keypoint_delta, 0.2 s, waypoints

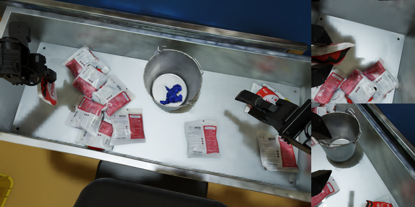R 266 642 161, -28 84 47, 70 51 -49, 64. L -391 740 273, -21 97 8, 97 20 10, 36. Camera 991, 0 97 24, 100 0 0

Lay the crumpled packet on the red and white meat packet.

R492505493489477513481498507 L527468497543492505565517503
